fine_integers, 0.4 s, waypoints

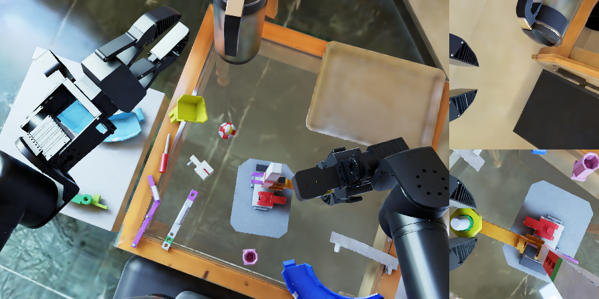R 347 -141 87, -12 15 -98, 82 57 -1, 35. L 444 179 429, 89 -45 1, 17 36 92, 29. Camera 172 16 1086, 18 6 -98, 31 -95 0
34672,-14126,8658,-13808,-26255,-1122,3536,44353,17931,42910,11523,10874,5447,2860

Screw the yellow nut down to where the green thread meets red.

34416,-14145,8578,-21908,-20498,-1942,4922,44362,17910,42913,11534,10873,5444,2958
